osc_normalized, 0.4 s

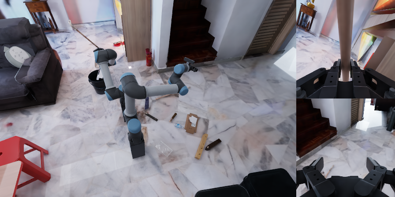R 637 31 827, 77 50 -41, 53 -85 -3, 85. L -187 1037 606, 5 100 -4, 91 -3 42, 16. Camera -94 -995 1653, 19 66 -73, 96 -28 0

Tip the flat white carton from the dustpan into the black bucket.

[0.000, 0.000, 0.000, 0.000, 0.000, 0.000, -0.99, -0.044, -0.097, 0.031, 0.062, -0.037, -0.015, 0.99]
